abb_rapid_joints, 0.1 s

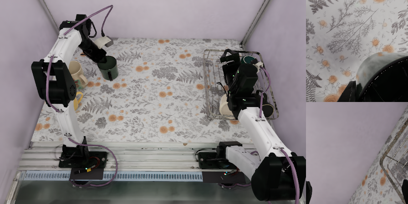R joints 3 53 34 10 7 63, 353 -317 265, 98 -10 -16, -19 -45 -87, 92. L joints -2 116 109 -68 17 38, 444 243 158, 24 -30 -92, -67 -74 7, 9. Camera -186 7 846, 50 -1 -87, 1 -100 1
T_ROB_R: MoveAbsJ [2.7,53.5,33.8,10.5,7.4,62.9], vmax, fine, tool0;
T_ROB_R: g_MoveTo 92.2;
T_ROB_L: MoveAbsJ [-1.7,115.9,109.2,-68.1,17.1,38.0], vmax, fine, tool0;
T_ROB_L: g_MoveTo 8.9;

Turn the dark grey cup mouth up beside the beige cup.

T_ROB_R: MoveAbsJ [-4.3,66.7,44.0,1.9,8.5,47.8], vmax, fine, tool0;
T_ROB_R: g_MoveTo 93.2;
T_ROB_L: MoveAbsJ [1.0,119.3,103.7,-58.6,15.7,44.6], vmax, fine, tool0;
T_ROB_L: g_MoveTo 0.0;
